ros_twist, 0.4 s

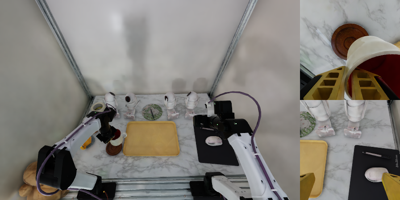R 282 -301 258, 65 0 -76, 1 -100 1, 93. L 241 262 122, 4 8 -100, 79 -61 -2, 6. Camera -116 -2 841, 69 1 -72, -1 -100 -2

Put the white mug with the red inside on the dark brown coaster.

right_twist: {linear: {x: 0.000, y: 0.000, z: 0.000}, angular: {x: 0.00, y: 0.00, z: 0.00}}
right_gripper: {position: 0.093}
left_twist: {linear: {x: -0.002, y: 0.000, z: -0.025}, angular: {x: 0.00, y: 0.01, z: 0.01}}
left_gripper: {position: 0.000}
